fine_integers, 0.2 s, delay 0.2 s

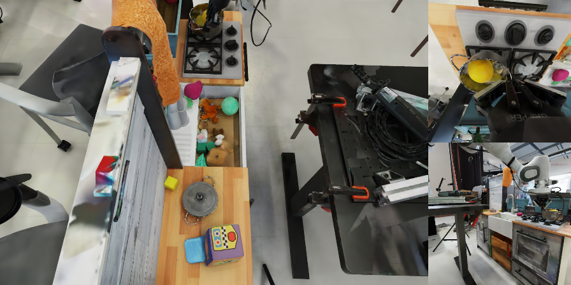R 687 -461 89, 34 3 -94, -10 99 0, 7. Camera 619 362 786, 2 -46 -89, -100 -6 1
68749,-46080,8933,-1466,27948,189,702

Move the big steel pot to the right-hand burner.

67957,-46088,11003,-1466,27952,217,5892
